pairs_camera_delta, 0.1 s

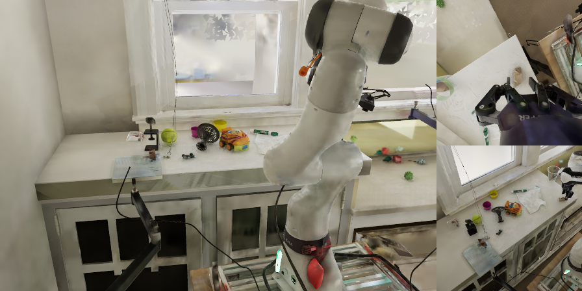R 437 -4 1339, 1 93 36, -35 34 -87, 55. Camera 523, 0 -93 -36

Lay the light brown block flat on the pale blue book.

position x=+0 y=+17 z=+7 rotation rx=-0.4 ry=-0.6 rz=+0.0
